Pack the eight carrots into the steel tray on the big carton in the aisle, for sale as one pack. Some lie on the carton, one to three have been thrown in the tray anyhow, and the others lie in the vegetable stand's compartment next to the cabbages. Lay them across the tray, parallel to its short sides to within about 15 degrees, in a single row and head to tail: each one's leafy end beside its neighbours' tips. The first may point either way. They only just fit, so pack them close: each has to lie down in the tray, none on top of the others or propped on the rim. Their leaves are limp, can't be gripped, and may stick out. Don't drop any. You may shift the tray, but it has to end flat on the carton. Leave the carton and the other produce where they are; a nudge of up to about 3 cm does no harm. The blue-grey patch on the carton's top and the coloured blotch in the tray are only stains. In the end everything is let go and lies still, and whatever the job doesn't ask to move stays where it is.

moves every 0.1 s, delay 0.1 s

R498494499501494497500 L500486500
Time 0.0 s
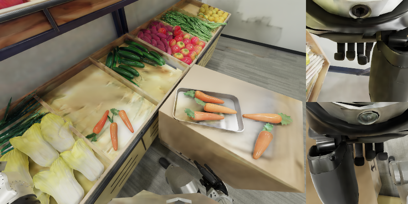C555 R556670271474530592567574495096e544589221 L354571266447440560575500566099e443579228

R497488497502489494500 L501472500
R493477498504478488500 L510459513496504505500
R490469500505471484500 L519452525492508511500
R488462504507466482500 L531456539486512519500
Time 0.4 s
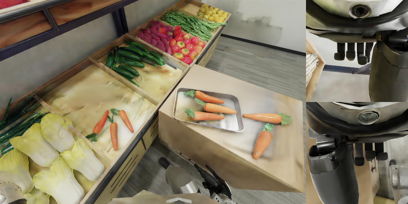C555 R555666267463532587573568506096e544586215 L355562268450440563577504564099e443578225

R488461504508465481500 L539462548482514524500
R487462503507465481500 L544472550480515526500
R487462502507465482500 L548476549480516528500
R487461502508465482494 L552483547481517528500
